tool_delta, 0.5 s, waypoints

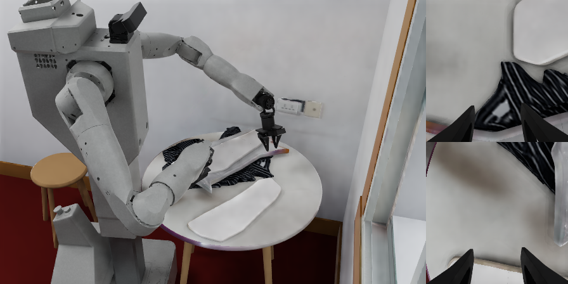R -87 1205 1463, -25 94 24, 67 -1 74, 45. L 261 1203 1718, 16 94 -30, -89 1 -45, 44. Camera 1336, 0 56 83, 100 0 0

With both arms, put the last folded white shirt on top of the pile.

R372410509500500503501 L589535581503500496501
